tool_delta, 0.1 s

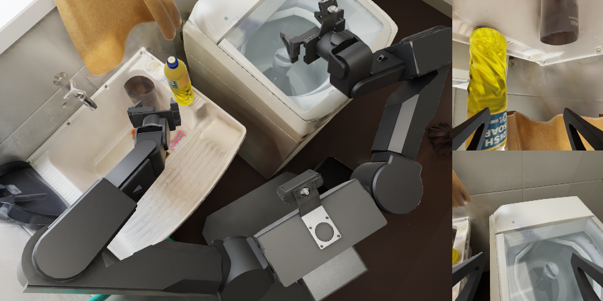R 181 591 467, -48 37 80, 85 -4 53, 99. L -197 744 332, -11 52 85, -99 -2 -12, 84. Base. Camera 1127, 0 97 25, 100 0 0

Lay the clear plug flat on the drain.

R500500500 L495518518507503504502
